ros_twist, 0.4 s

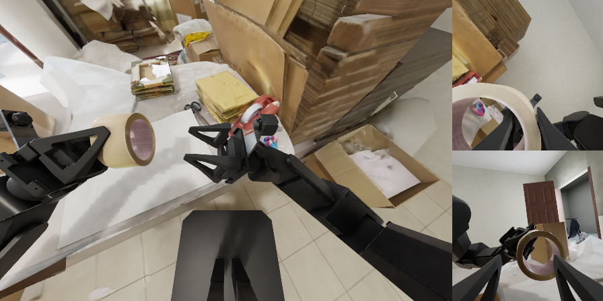R 340 78 250, 1 89 46, 99 5 -12, 59. L 343 211 273, 53 -79 31, -62 -12 78, 23. Base. Camera 217 24 438, 50 -1 -86, 0 -100 2

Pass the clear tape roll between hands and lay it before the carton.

right_twist: {linear: {x: 0.012, y: -0.022, z: -0.002}, angular: {x: -0.12, y: -0.33, z: -0.11}}
right_gripper: {position: 0.060}
left_twist: {linear: {x: 0.001, y: 0.120, z: -0.051}, angular: {x: 0.35, y: 0.15, z: 0.09}}
left_gripper: {position: 0.000}
cmd_vel: {linear: {x: 0.000, y: 0.000}, angular: {z: 0.000}}
